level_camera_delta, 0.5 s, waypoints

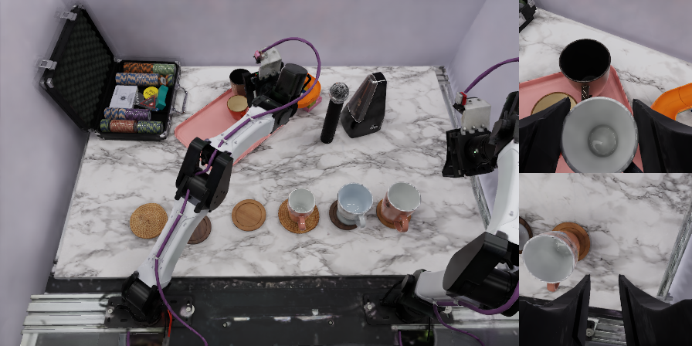R 438 749 436, -11 87 48, 98 1 19, 30. L -8 834 766, -42 26 87, 90 1 44, 66. Camera 947, 0 87 49, 100 0 0

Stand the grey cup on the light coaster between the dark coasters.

R500500500500500500501 L502475505507499495459
